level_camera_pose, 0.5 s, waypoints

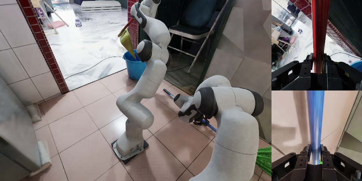R 538 860 618, 76 62 -21, 64 -64 43, 20. L 20 253 1328, -34 42 84, 72 70 -6, 21. Camera 917, 0 65 76, 100 0 0
R634715405576562479564436543020 L505563582466542584572570494021

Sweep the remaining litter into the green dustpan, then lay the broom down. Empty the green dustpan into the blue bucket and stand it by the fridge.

R634715404575563479565437543047 L489558575473541587570570488000
